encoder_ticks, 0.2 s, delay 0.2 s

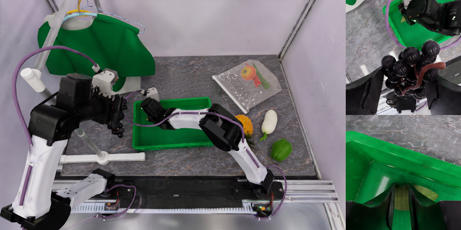R joints 56 133 91 0 27 22, 369 144 24, 74 33 -59, 38 -92 -3, 20. L joints -21 57 89 -76 3 2, 188 228 333, 65 -30 -70, -40 -91 2, 61. Camera -178 10 942, 50 3 -87, 1 -100 -3
2686,3558,3089,2051,2356,2299,20,1815,2695,3063,1178,2081,2071,61

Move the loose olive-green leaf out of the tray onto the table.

2691,3543,3079,2008,2345,2298,20,1814,2695,3063,1178,2081,2071,22
